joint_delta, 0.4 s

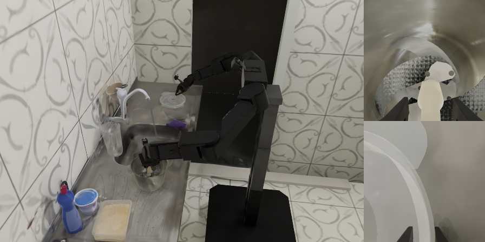R joints -40 61 66 -54 -102 9 25, 491 -533 24, 63 15 -76, -19 -92 -34, 15. L joints 69 -58 -83 62 64 -52 -43, 492 391 127, 20 -31 -93, -86 -51 -1, 32. Camera 161 1562 1226, 11 -82 -56, -99 -14 0

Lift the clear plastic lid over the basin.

R486535491427494453522485 L524483505519543489454506
